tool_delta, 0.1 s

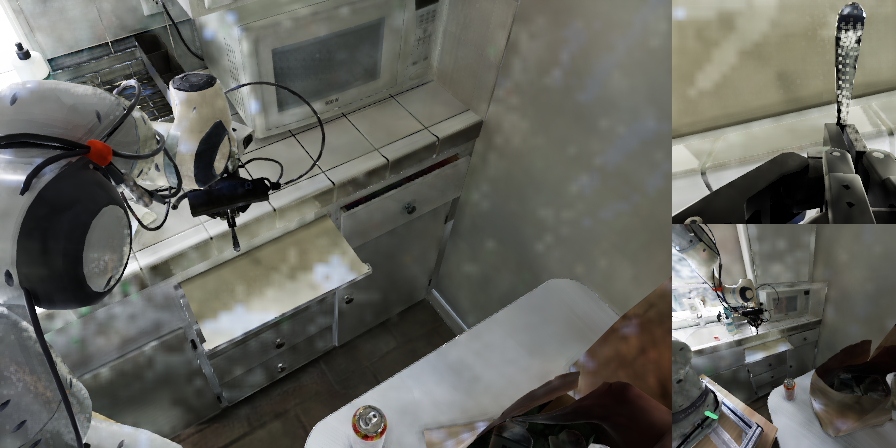R -214 813 668, 0 100 2, -96 0 -28, 5. Camera 880, 0 78 63, 100 0 0

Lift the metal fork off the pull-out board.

R454497509500503527495
